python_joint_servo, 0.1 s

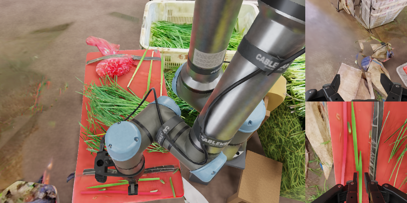R joints -29 -96 -151 -24 92 42, 254 -165 390, 0 0 -100, 33 -94 0, 18. L joints -47 -53 -110 -86 72 41, 369 411 854, 49 0 -87, -2 -100 -1, 87. Camera 150 -2 1120, 15 -54 -83, -96 -27 1
right.servo_j([-0.503, -1.668, -2.641, -0.414, 1.599, 0.728])
right.gripper.move(0.018)
left.servo_j([-0.813, -0.924, -1.913, -1.504, 1.255, 0.715])
left.gripper.move(0.087)

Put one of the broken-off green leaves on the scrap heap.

right.servo_j([-0.503, -1.676, -2.642, -0.405, 1.599, 0.728])
